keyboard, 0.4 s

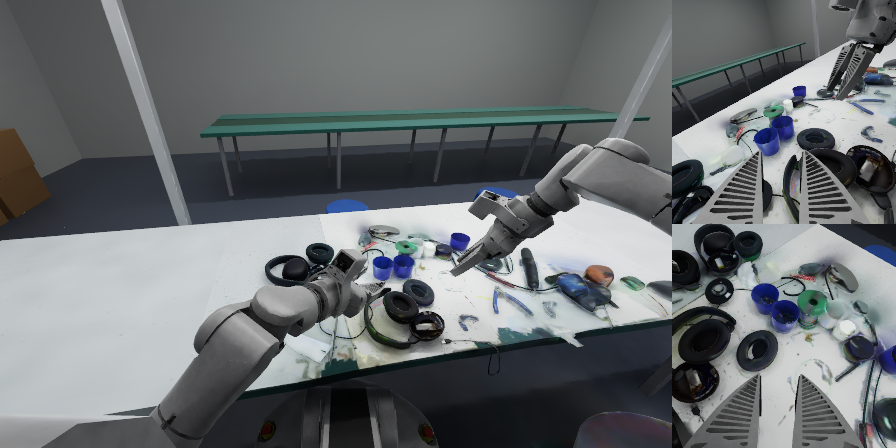R 328 462 563, -33 89 31, 61 -5 79, 47. L 88 454 506, 54 42 73, 73 20 -66, 51. Base. Camera 578, 0 51 86, 100 0 0

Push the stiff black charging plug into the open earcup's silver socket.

R> d5 f5 s14 k3 q7 l3 x7 L> d35 f5 s32 e5 j1 x8
